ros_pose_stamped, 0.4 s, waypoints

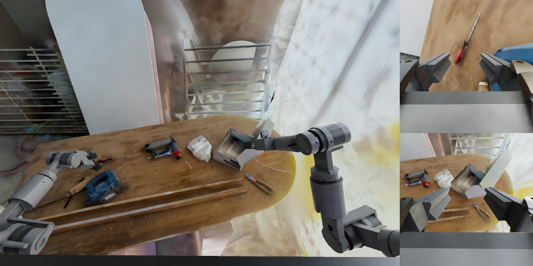R 609 -242 389, 64 6 -76, 9 -100 0, 62. L 710 621 111, 55 5 -83, -64 -61 -46, 55. Base. Camera 105 -1 981, 70 1 -72, 1 -100 0
right_pose: {position: {x: 0.6085, y: -0.2425, z: 0.3894}, orientation: {x: -0.938, y: -0.045, z: -0.343, w: 0.016}}
right_gripper: {position: 0.0624}
left_pose: {position: {x: 0.7098, y: 0.6214, z: 0.1114}, orientation: {x: -0.862, y: 0.416, z: -0.248, w: 0.150}}
left_gripper: {position: 0.0550}
base: {forward: 0.0000, left: 0.0000, turn_left: 0.000}

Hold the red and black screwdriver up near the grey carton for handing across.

right_pose: {position: {x: 0.6087, y: -0.2422, z: 0.3894}, orientation: {x: -0.938, y: -0.045, z: -0.344, w: 0.016}}
right_gripper: {position: 0.0637}
left_pose: {position: {x: 0.7247, y: 0.6406, z: 0.1214}, orientation: {x: -0.805, y: 0.548, z: -0.137, w: 0.184}}
left_gripper: {position: 0.0564}
